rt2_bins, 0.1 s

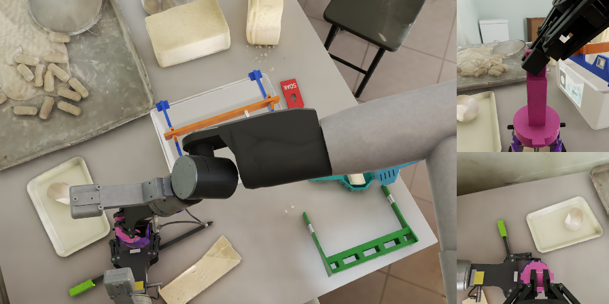R 393 148 166, 15 59 -79, 97 -24 1, 8. L 391 150 32, 92 -23 -31, -24 -97 0, 60. Camera 181 27 968, 30 -12 -94, -38 -93 0

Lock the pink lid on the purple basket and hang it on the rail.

0 129 128 126 128 128 128 255 128 128 128 128 128 128 59
